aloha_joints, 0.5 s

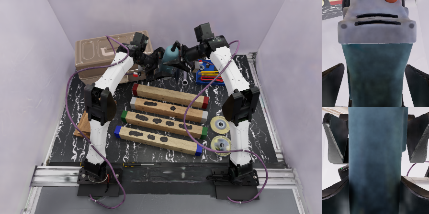R joints 19 127 134 -62 -48 118, 447 1 305, 13 82 -56, -97 0 -23, 55. L joints -22 128 127 -57 38 -118, 459 -12 237, 16 -72 -67, 98 1 22, 91. Camera -179 11 947, 51 2 -86, 1 -100 -2
[-0.377, 2.235, 2.219, -1.003, 0.655, -2.054, 0.99, 0.328, 2.209, 2.342, -1.090, -0.831, 2.059, 0.60]

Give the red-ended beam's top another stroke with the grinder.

[-0.373, 2.237, 2.197, -0.956, 0.682, -2.050, 1.00, 0.328, 2.214, 2.356, -1.096, -0.837, 2.050, 0.16]
